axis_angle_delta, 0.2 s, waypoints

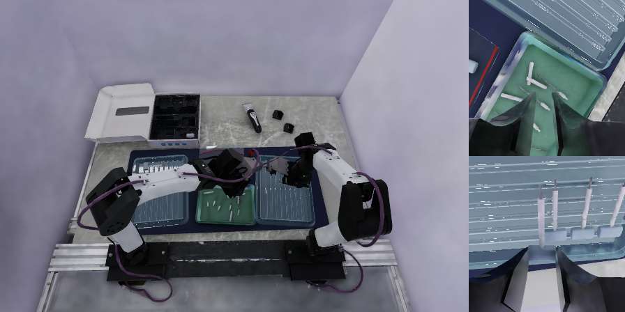R 249 -271 65, 10 19 -98, 99 -10 8, 31. L 204 -46 98, 21 -60 -77, -88 -46 12, 19. Camera -177 2 965, 52 -3 -86, -2 -100 3

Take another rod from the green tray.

right position: -2.5 0.1 -0.5; rotation: -0.01 0.85 0.52 6.6; gripper: 0.0
left position: -1.6 3.1 -3.6; rotation: 0.41 0.45 0.79 30.8; gripper: 2.0
